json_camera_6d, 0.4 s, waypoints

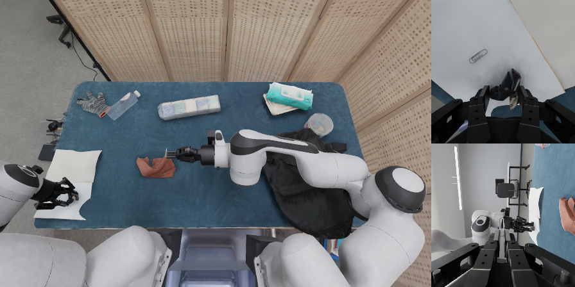R -159 42 698, -100 0 0, 0 37 93, 6. L -596 224 791, 18 50 85, 61 -73 29, 40. Camera 851, 0 -36 -93
{"right": {"position": [-0.159, 0.042, 0.698], "rotation": [0.003, -0.930, 0.368, 0.001, 0.368, 0.930], "gripper": 0.006}, "left": {"position": [-0.596, 0.224, 0.791], "rotation": [-0.767, -0.467, 0.440, 0.614, -0.732, 0.295], "gripper": 0.040}}

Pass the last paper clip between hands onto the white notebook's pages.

{"right": {"position": [-0.158, 0.041, 0.696], "rotation": [0.005, -0.930, 0.368, -0.003, 0.368, 0.930], "gripper": 0.000}, "left": {"position": [-0.595, 0.225, 0.791], "rotation": [-0.767, -0.465, 0.441, 0.614, -0.733, 0.294], "gripper": 0.042}}
